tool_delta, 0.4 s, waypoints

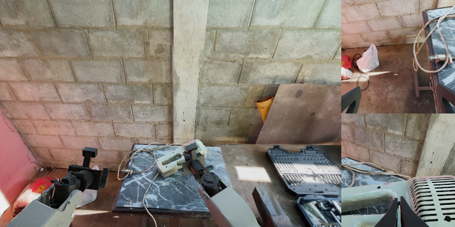R 64 609 530, -36 23 90, 92 -8 39, 4. L -303 568 407, -8 64 76, 99 17 -4, 89. Base. Camera 708, 0 58 82, 100 1 0

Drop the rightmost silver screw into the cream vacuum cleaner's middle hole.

R497501510500500500498 L500500500499500500500 B500500500
